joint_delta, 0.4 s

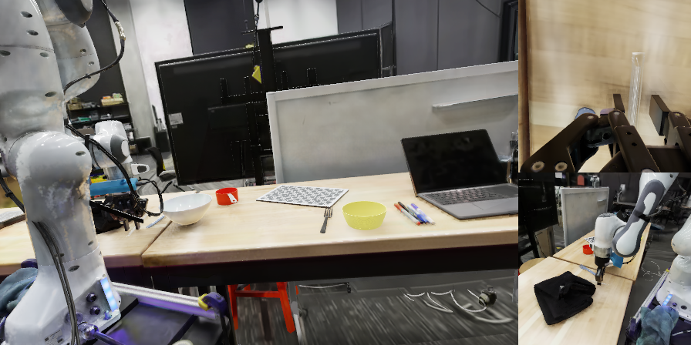R joints -21 1 48 -161 -4 162 7, 333 181 18, 1 1 -100, -39 92 0, 32. Camera -378 -590 367, 90 37 -23, 35 -93 -12

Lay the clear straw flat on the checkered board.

R499497500494500503500499
